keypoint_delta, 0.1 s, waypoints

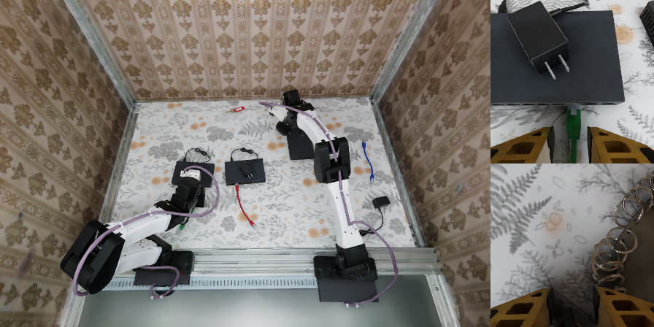R 146 954 741, -15 89 44, 68 -23 70, 29. L -212 929 428, 7 71 70, 100 0 -9, 24. Camera 975, -2 86 50, 100 3 0

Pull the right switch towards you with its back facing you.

R516480499498500501511500501 L500501499506497503497497504
